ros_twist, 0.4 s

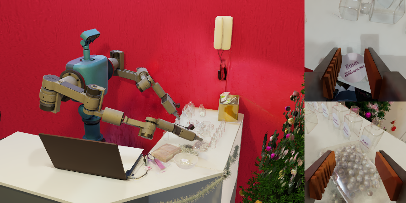R 733 -150 53, 72 52 -46, 65 -74 17, 40. L 554 103 50, 55 18 -81, 31 -95 0, 22. Camera 1028 -1679 821, -32 88 -34, 94 34 0

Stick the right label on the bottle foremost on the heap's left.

right_twist: {linear: {x: 0.000, y: 0.000, z: 0.000}, angular: {x: 0.00, y: 0.00, z: 0.00}}
right_gripper: {position: 0.038}
left_twist: {linear: {x: -0.002, y: -0.004, z: -0.004}, angular: {x: 0.00, y: 0.00, z: -0.01}}
left_gripper: {position: 0.037}
